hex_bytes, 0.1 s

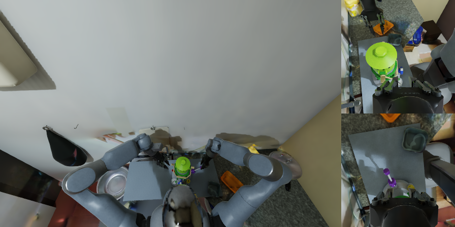R 241 1051 429, -22 97 -9, -14 -12 -98, 39. L -22 940 382, 50 85 -18, -24 -6 -97, 28. Camera 1313, 0 72 70, 100 1 0

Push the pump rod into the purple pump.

8557B38297B17838059CF76E7BB8287D88067F6BA9
